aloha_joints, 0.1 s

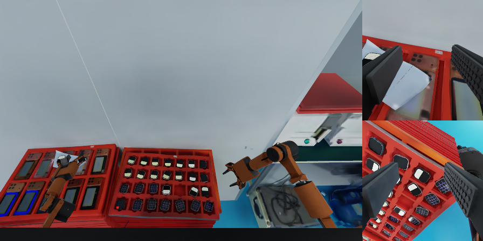R joints 122 -70 -114 -84 40 91 84, 431 -229 121, 18 25 -95, -85 -44 -28, 54. L joints -76 -88 87 -90 43 15 -56, 553 560 141, 88 24 -41, 30 -95 8, 58. Torso joints 390. Base. Camera 55 1 926, 69 0 -72, 0 -100 0
[-1.324, -1.528, 1.515, -1.568, 0.758, 0.264, -0.971, 0.80, 2.137, -1.223, -1.996, -1.465, 0.698, 1.595, 1.473, 0.75, 0.390, 0.000, 0.000, 0.000]

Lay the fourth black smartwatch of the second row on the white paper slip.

[-1.290, -1.600, 1.594, -1.713, 0.780, 0.433, -0.987, 0.83, 2.137, -1.223, -1.996, -1.465, 0.698, 1.595, 1.473, 0.76, 0.390, 0.000, 0.000, 0.000]
